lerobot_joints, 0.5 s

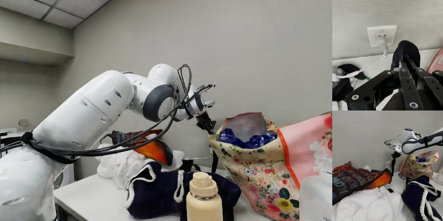R joints -23 47 35 -67 -48 139 -152, 887 -26 267, 59 -12 -80, -13 -99 5, 9. Camera -74 -425 437, 79 61 -2, 61 -79 -6
{"j1.pos": -23.0, "j2.pos": 47.1, "j3.pos": 35.2, "j4.pos": -67.5, "j5.pos": -47.7, "j6.pos": 139.1, "j7.pos": -151.8, "grip.pos": 10}

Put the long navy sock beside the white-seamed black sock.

{"j1.pos": -29.6, "j2.pos": 34.8, "j3.pos": 52.6, "j4.pos": -69.2, "j5.pos": -35.0, "j6.pos": 120.0, "j7.pos": -157.9, "grip.pos": 0}
